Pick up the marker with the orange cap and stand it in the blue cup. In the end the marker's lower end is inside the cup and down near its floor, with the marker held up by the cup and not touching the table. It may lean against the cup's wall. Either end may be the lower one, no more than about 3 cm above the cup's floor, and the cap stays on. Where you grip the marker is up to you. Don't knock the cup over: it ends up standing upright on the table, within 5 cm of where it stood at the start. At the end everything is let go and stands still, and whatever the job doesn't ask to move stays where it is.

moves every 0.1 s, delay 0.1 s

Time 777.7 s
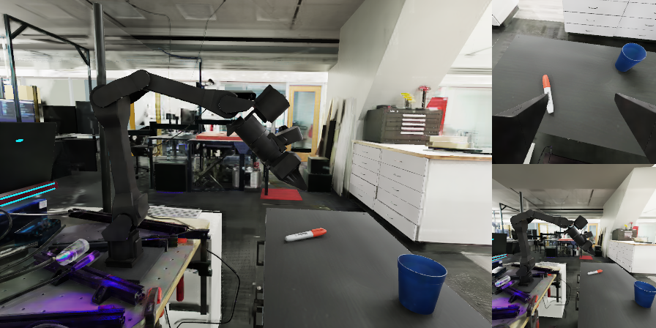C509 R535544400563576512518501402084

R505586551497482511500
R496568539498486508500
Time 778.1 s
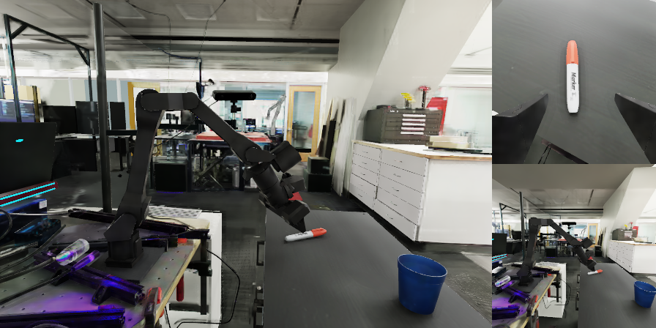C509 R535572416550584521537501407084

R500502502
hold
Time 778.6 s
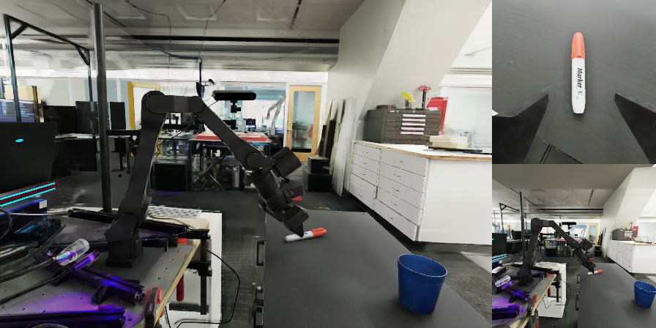C509 R535573416549584521537502407084

R504510504500500500470
R504510503500500500483
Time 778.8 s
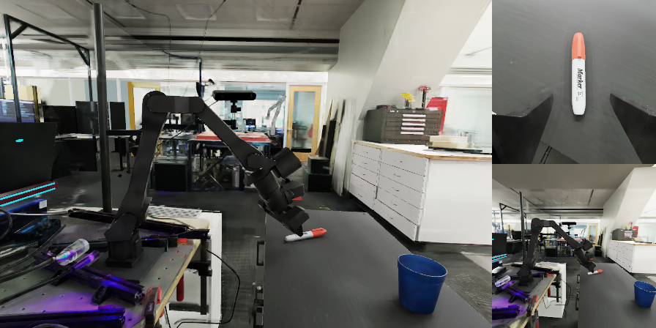C509 R536575417549584521537502407050

R503511503499500500490
R504512502500500500488
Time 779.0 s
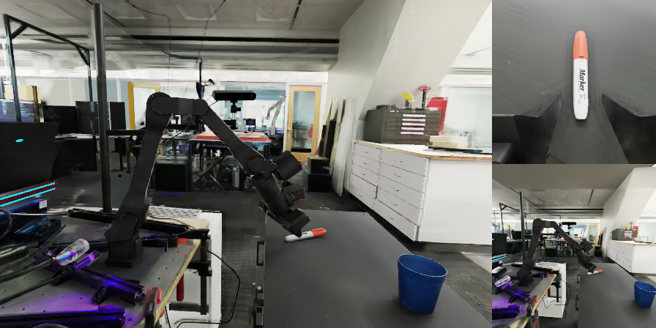C509 R537577418549584521537501407048

R504510502500500499493
R502507501
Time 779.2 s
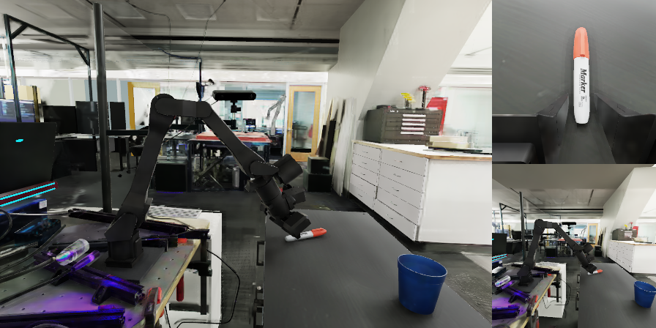C509 R537579418550584521537501407039

R501505501500500500496
R500503500500500501461
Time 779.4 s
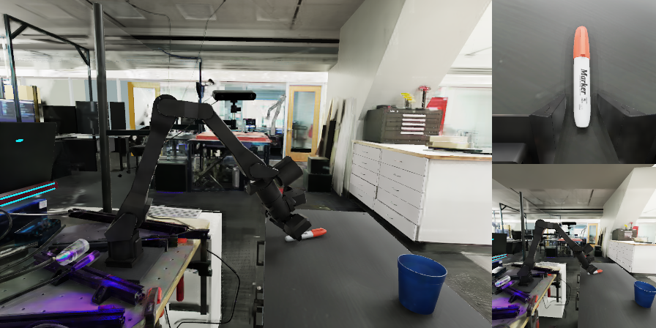C509 R538580418550584521538501407039

R500501500500500500462
R500500500500500500478
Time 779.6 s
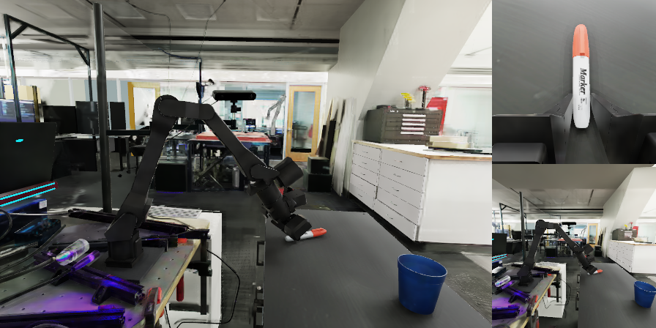C509 R538580418550584521537501407016

R500500500500500500485
R500500500500500500485
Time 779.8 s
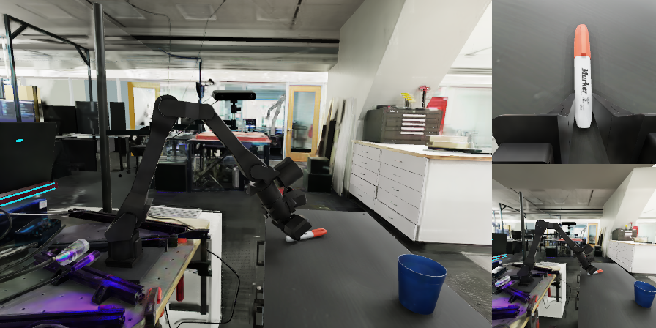C509 R538580418550584521537501407016

R500500500500500500485
R501495499498498499490
R501490499496495498490
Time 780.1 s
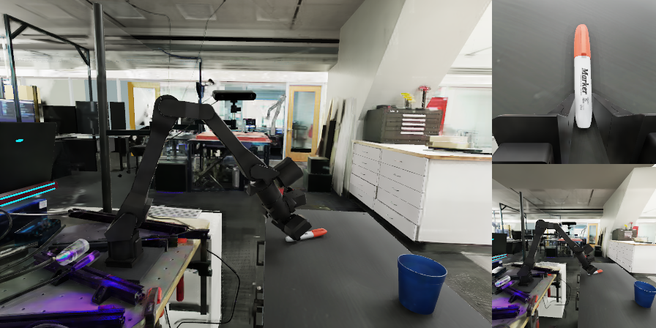C509 R538580418550584521538501407016

R506483488491492495490
R511479479487490493490
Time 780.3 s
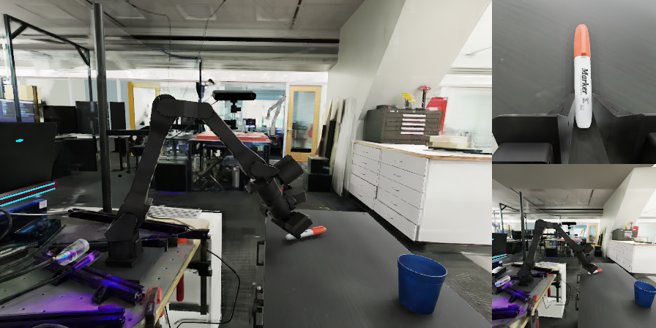C509 R538577417551584520543495410016

R515477473484489492490
R515478473484489493490
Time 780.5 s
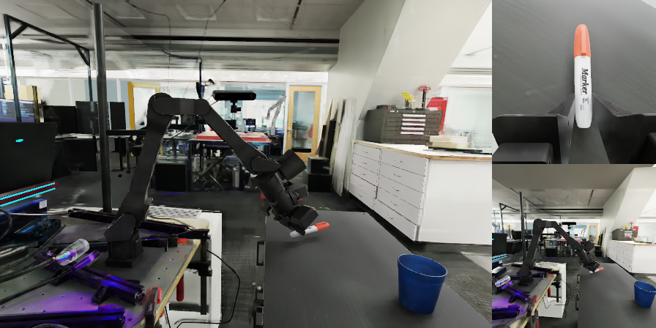C509 R542572412554583515549484415016

R509487484491494496490
R503495494497499499490
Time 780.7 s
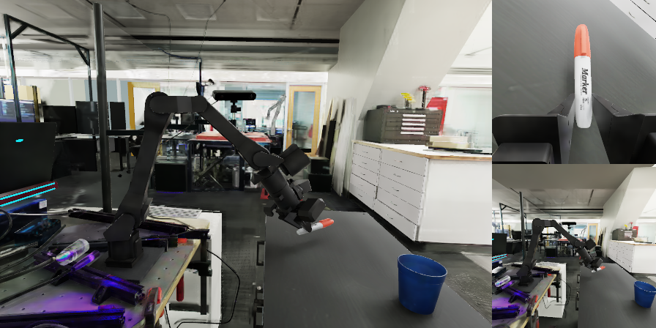C509 R544569408556582512554474420016

hold
hold
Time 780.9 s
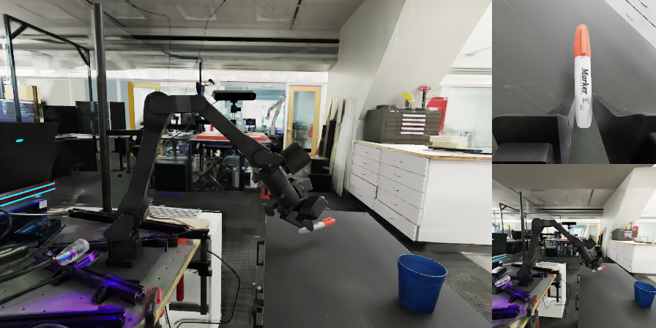C509 R544569408556582512554475419016

hold
hold
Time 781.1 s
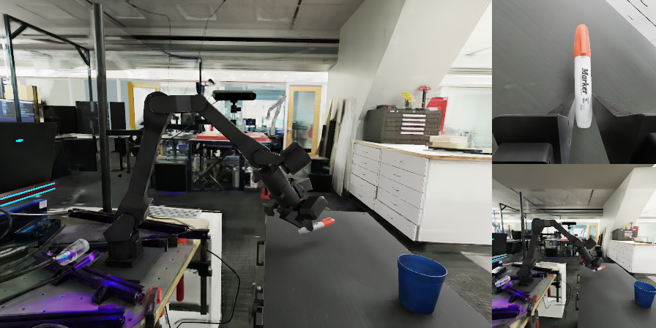C509 R544569408556582512554475419016

R502498499499499499490
R503498498498498499490
R507495495496497498490
R510494492494496498490
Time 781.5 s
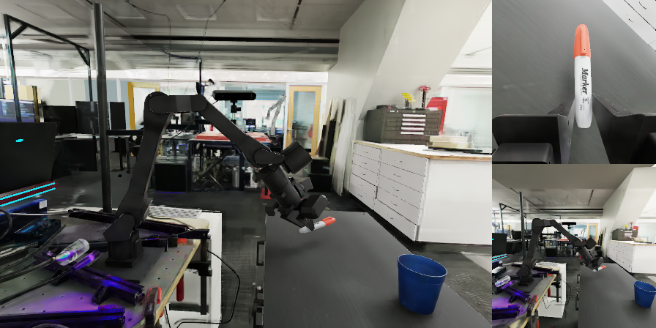C509 R545568407557582511555472421016

R512492489492494498490
R515490487490493497490
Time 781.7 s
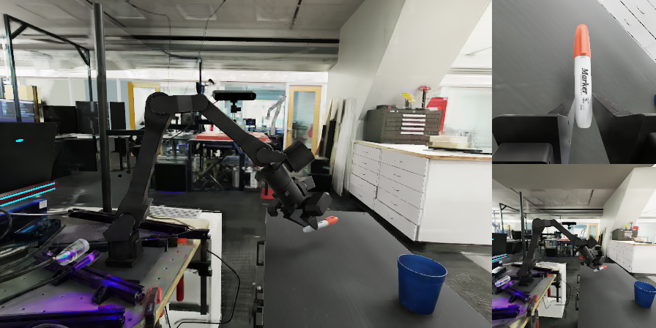C509 R548566405558581509558468425016

R517489485488492496490
R519487482486491496490
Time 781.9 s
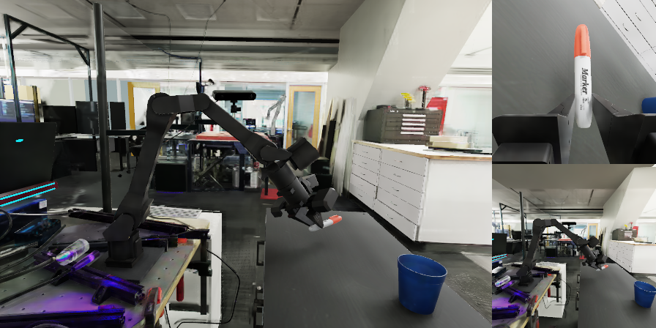C509 R551564403559580506561460431016

R520486480484490497490
R521484478483489497490
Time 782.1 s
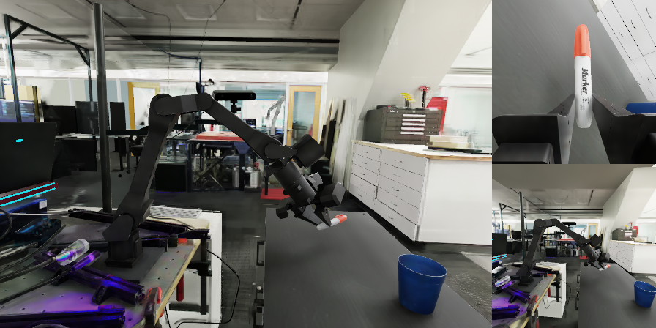C509 R555561399561579502564452440016

R521483476482489497490
R521482474481488498490
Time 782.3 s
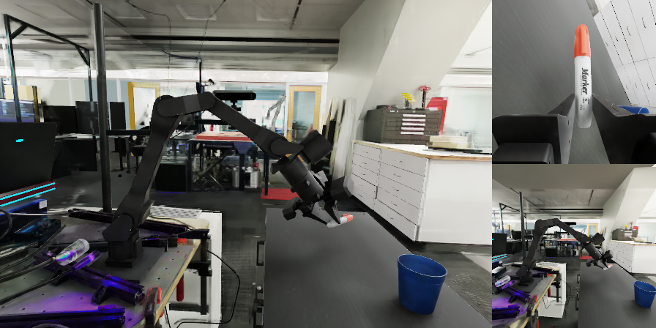C509 R560557395563578498568444452016

R520480472480488498490
R519480471479488499490
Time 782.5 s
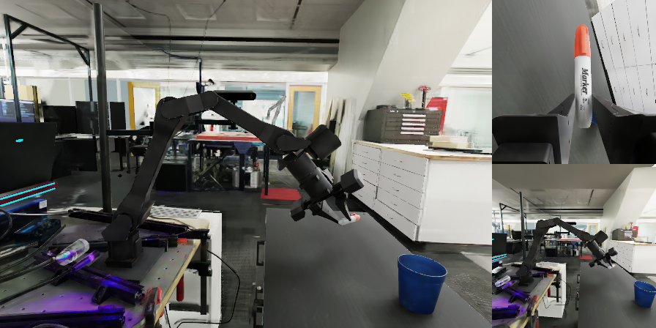C509 R564554390564576493571438466016

R518481469478488500490
R517480468478488500490
